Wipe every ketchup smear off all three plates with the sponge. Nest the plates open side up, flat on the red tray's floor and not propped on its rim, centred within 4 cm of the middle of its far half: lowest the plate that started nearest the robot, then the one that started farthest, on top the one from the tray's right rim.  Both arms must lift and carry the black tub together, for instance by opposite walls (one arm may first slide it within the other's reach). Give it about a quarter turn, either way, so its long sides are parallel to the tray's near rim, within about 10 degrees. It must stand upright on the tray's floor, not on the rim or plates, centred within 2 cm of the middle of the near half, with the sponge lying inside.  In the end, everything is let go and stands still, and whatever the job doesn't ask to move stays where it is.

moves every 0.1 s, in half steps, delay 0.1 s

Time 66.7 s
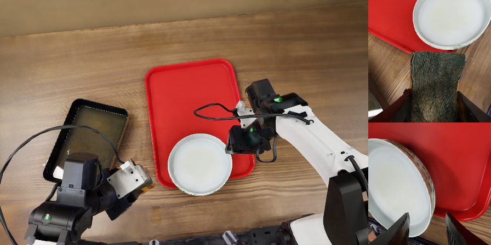C572 R533698293463592487592538507041 L468682269546582534561499421044

R492578460488500497500 L385514608500426500500
R493566457482500494500 L376520612498420501500
R498544464485502496500 L374526613499416503500
R500534470486502497500 L371528612499414503500
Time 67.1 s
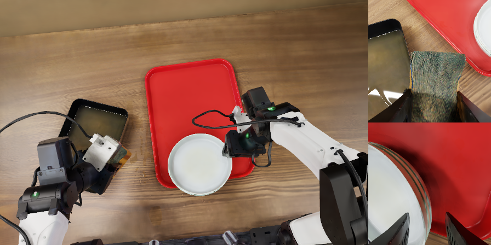C572 R531706292462592489592539508041 L450687287530582549586499449044

R504530468486502497500 L384544591496426502500
R503528471488502497500 L397560570496438502500
R503528471488502497500 L424578541496460502500
R503528471488502497500 L444596515496474502500
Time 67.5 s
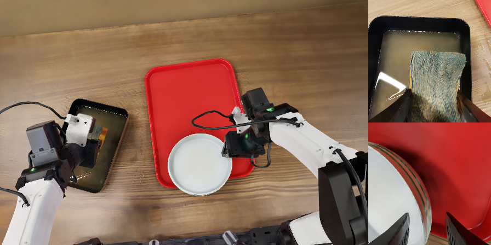C572 R531707292463592488592538507041 L433695302512581558598499481044

R502522475488500497494 L466604491492486501500
R501512487493500499494 L480598483489492500500
R499504494497500499487 L490568487492496501500
R500502496498500501487 L495546489494496502500
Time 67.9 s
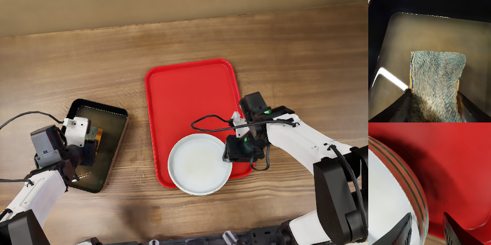C572 R532710289464592484593538505033 L427709303508581558599499489044

R500502496500500500487 L496526491
R501502497500500500487 L497518493
R502500499499500498489 L495514493496498502529
R503500501499500498491 L495514493496498502529
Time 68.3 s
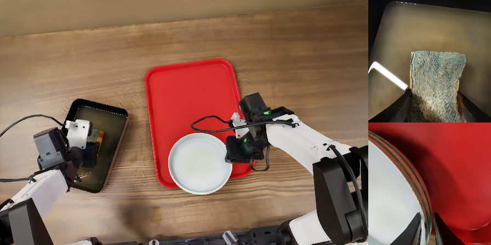C572 R531710288463591484592538505014 L427712303508581557599499489050

R503500501501500497493 L495512493496498502516
R503500501501500497493 L498512494
R503500501500500500495 L498510494
R502500499500500500504 L498508494
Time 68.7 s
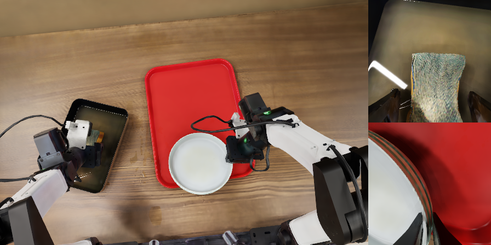C572 R531710288463591484592538505012 L427713303508582557599498489072

L498504496
hold
R503490501 L497484499
R501482502 L500468500
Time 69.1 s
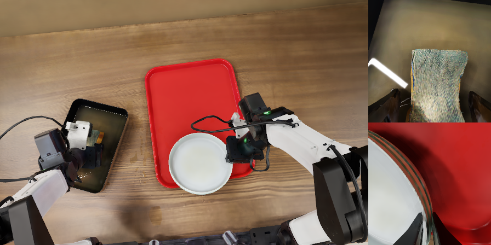C572 R531710288463591484592538505012 L427714302507583556599499490072

R499462509 L499426503
R497444519 L493380518509500505500
R488442558512504502500 L465364541511506504494
R478448596519506505500 L443372550509510501494
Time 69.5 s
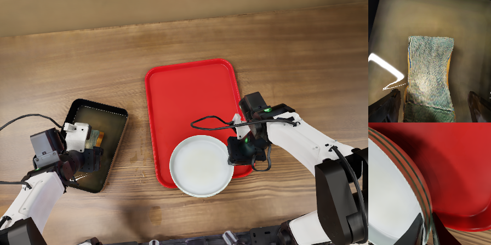C572 R532707286466592479593535503011 L428706298508586550599496490071

R471462626520510507500 L406416551496520491487
R466476634516512506500 L388452552487532484487
R467484640514514507500 L400486556488538483487
R465482648514514507500 L423498559499538487489
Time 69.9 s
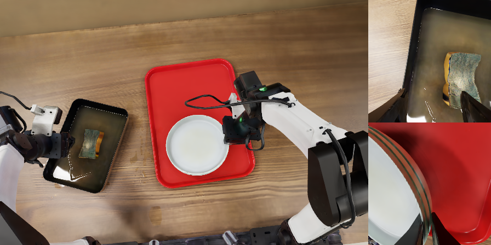C572 R529704303467594487594533503010 L411697303516591538599488488054

R465480648515516509500 L465498550508530492493
R464480646515516509500 L489498540511520495500
R469482635515514509500 L505490526510512498500
R470486628513514510500 L505484522509506496500
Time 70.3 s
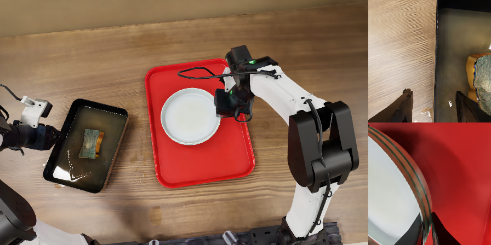C572 R525706325467594494595533498010 L404701308524591533596484476046

R474490611513512510500 L504480520507504497500
R479496598510510509500 L503480518507504497500
R483496572508508508500 L502480519507504497500
R489496557505506507500 L502480519507504497500
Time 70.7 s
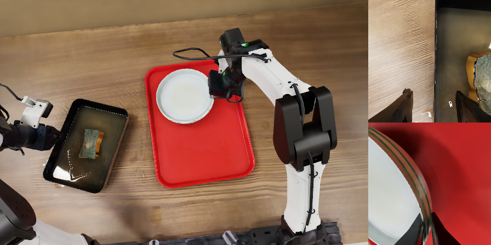C572 R521707340466594499594534496010 L404701308524591533595484475046

R494492537505506507504 L503484516507502497500
R497490529505504507500 L504492509
R499488524504504505500 L503496503
R498488525504504505500
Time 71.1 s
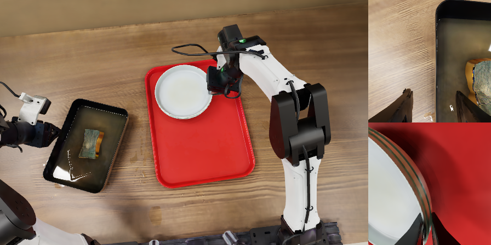C572 R520708343466594500594534495010 L403699310525590536595484474046

R499488524504504505500
R499488522504504505500
R499490518504504505500
R498492512504502505500
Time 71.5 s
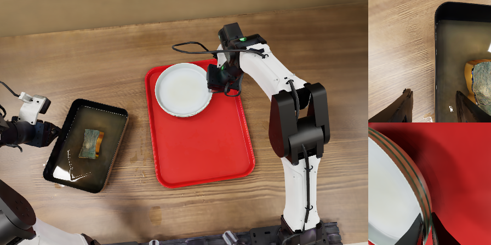C572 R520708345465594501594535495010 L403698310526589537595484473046

R496494506
R495494504
R494494501
R494494501
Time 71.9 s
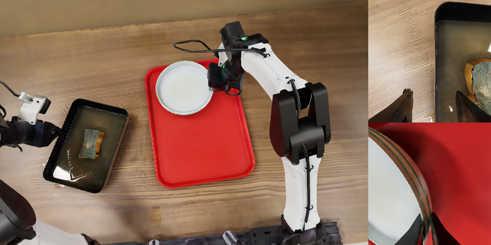C572 R521708346465594502593535494010 L403698310526589537595484473046

R494494501
R496496500
R495496498
R495496498
R497496497
R497496497
R497496497
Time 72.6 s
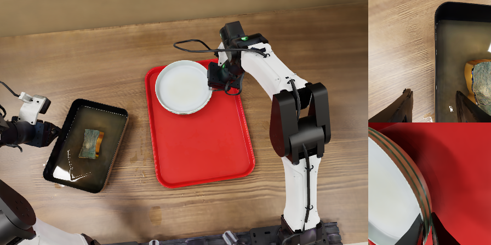C572 R520707346464593503593536494010 L403698310526589537595484473046

R499498498
hold
R501500497500500500490 L505514507
R501502497 L512530512497500503500
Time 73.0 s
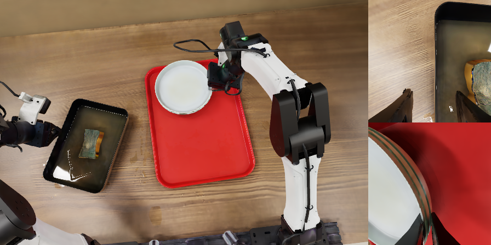C572 R520707346464593502593536494010 L403698310526589537595484473046

R503510497 L521552519
R505516496 L528572521493500503500
R508520492 L527570506491498499500
R509520490 L523560492488496497500
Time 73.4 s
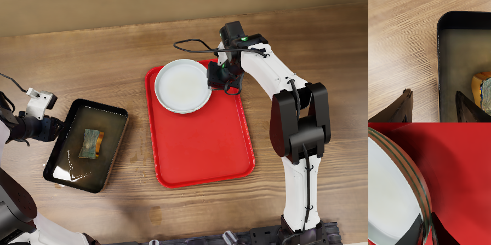C572 R520708347463593504593537495009 L405703316524589538595487471046

R509516490 L513540486490496498500
R509514490 L510526487493498499500
R509514490 L509522485494498501500
R509512492 L511522485494498501500
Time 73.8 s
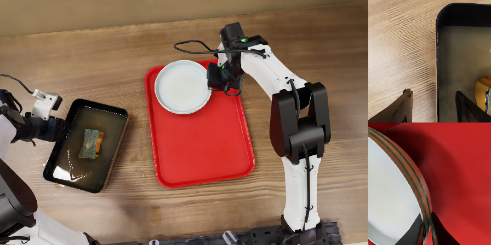C572 R520708347463593504593537495009 L406707317525590537595485472046

R509512492 L511522485494498501500
R509510492 L511522485494498501500
R508510494498500496516 L508514488496500500493
R507508495498500494516 L504508494498500501493
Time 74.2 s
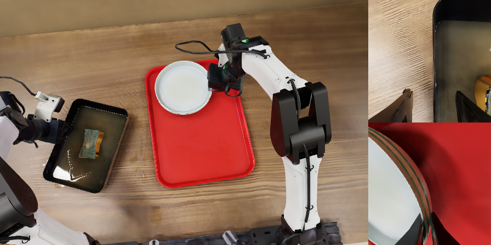C572 R520709346461592503592539494011 L407709315525590535595485473044

R506504498499500494512 L501504497498500501486
R506502499 L502502499498500501486
R504502500 L500500500500500500486
L500500500500500500486
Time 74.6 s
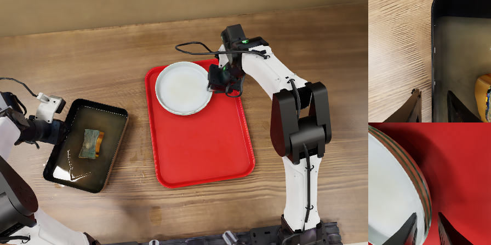C572 R521710346463593503593537494024 L408710315524591535595485473025

L500500500499500498486
L500500500500500500489
L500500500500500500492
L500500500500500500495
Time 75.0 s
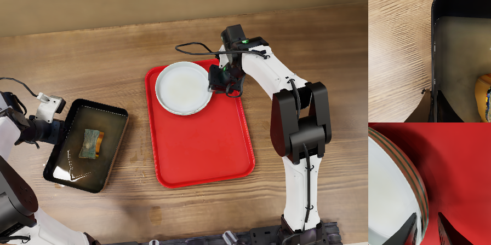C572 R522710346464593502593536494024 L407710315524591534595485473005

hold
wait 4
R501484502
R505472502
R509438505
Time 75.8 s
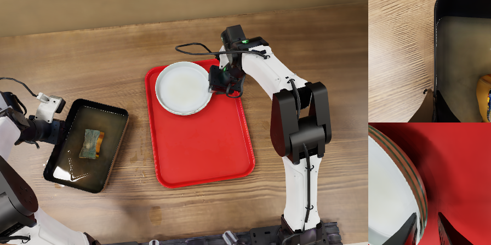C572 R522710345465594501593535493024 L407710315524591534595485474003

R511406511506498504500
R500392504512482502528
R487386499518468501528
R456410473518436497513
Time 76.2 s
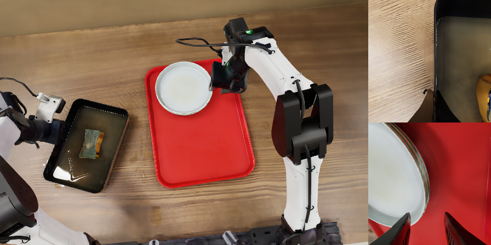C572 R523701342466594495594534494045 L407710315524591534595485474003

R434436452518412492500
R412458436519392490500 L501498497
R409476430519384490500 L502496495
R419490432521384489500 L510496478502498504498
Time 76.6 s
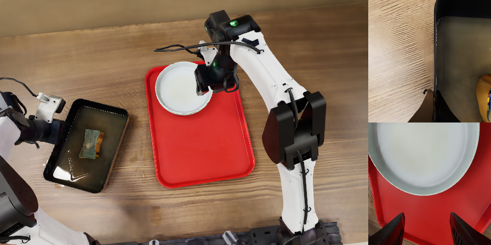C572 R513689332474596487589529535051 L407710315524591534595485474003

R427504436521386489500 L518494462502496504498
R428508433522386491500 L527494441500494504498
R425504432522384491500 L527494432500492504498
R424502428523382492500 L519494444500492504498
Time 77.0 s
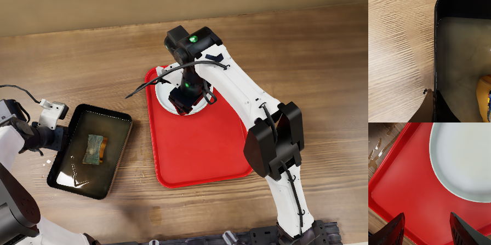C572 R499688320487598485555520581051 L411710309523590536596486475003

R424500428524382494500 L511494459500492504498
R424500430523384497500 L498494479500492504498
R429500430522386499500 L493494488500494504498
R427500431522386501500 L491494493500496504498
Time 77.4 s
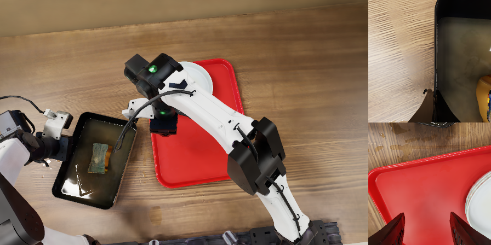C572 R485688306498599490498510599051 L415710303523590536596485476003

R427502427520384502500 L491494493500496504498
R428502422519382505500 L491494493500496504498
R427504420518382507500 L491494493500496504498
R429504421515382511500 L493494494500496504498
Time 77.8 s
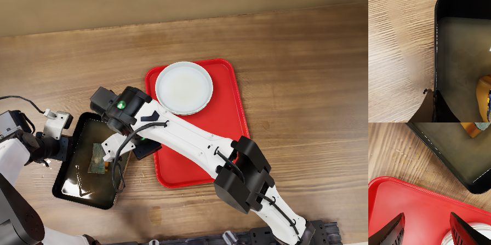C572 R471690293497600499443499582051 L415710303523590536596485477003

R429502421514384513500 L492494497500496504498
R441510434512400512500 L491494499
R453520446510418509500 L490494502
R474524465506446504500 L492494501
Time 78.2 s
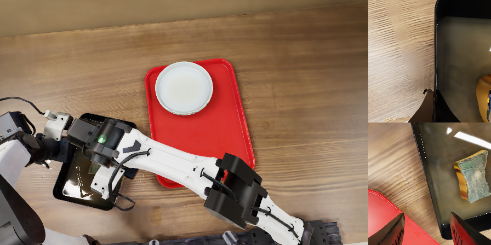C572 R458693282489599503409489540051 L415710302522591536596485478003

R489526479501468502500 L493494503
R501522487499482498500 L493494503
R503516488497490499500 L494496502
R502512488497494499500 L495496504
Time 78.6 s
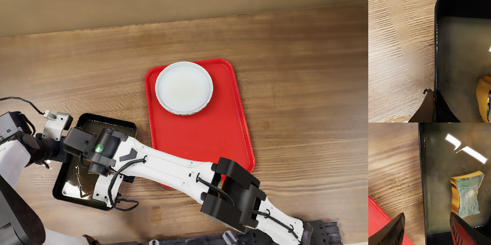C572 R456695280487599504404486524051 L415709302522591536596486478003

R502512488497494499500 L495496504
R502510488 L497496503
R502510488 L497496503
R502506490 L497496503
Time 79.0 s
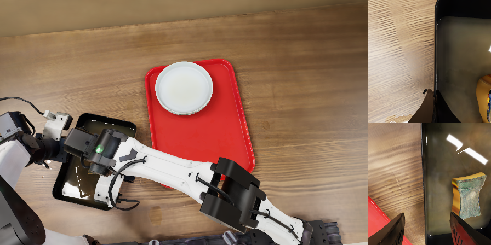C572 R456696280488599504403487523051 L414709302521591536597486478003

R499502492 L497498503
R498500494 L497498503
R498498496 L497498503
L499498503
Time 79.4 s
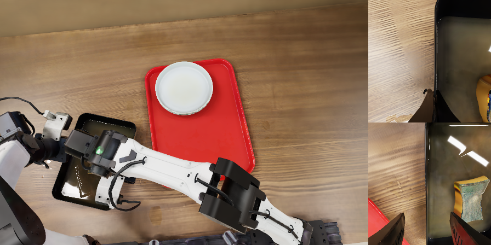C572 R456697279488599503403487521051 L414709302521591536597486478003

L499498503
L499498503
L499498503
L499498503
L499498503
L499498503
L499498503
L499498503
L499498503
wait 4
L499498503
R497514499
R496532495499502503500
R494560492
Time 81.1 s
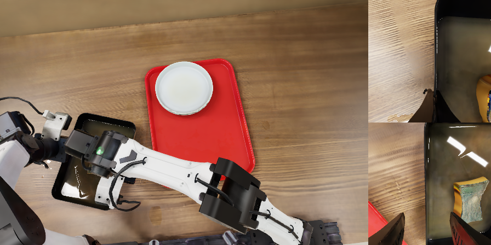C572 R455698279486599503403486521051 L414709302521591536597487479003

R495576489498502501500
R496566491
R505556491496502495500
R504540494496502495500
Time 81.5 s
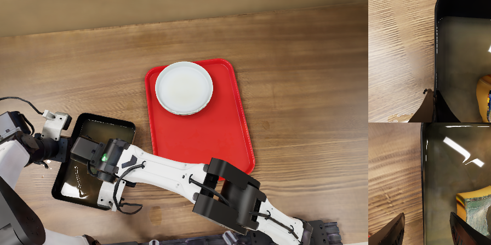C572 R454706278482598504404482520051 L414709302520591536597487479003

R505534496495502493500
R505532496497502493500
R506530498497502493500
R506530498497504493500
R506530498497504493500
R506530498497502493493
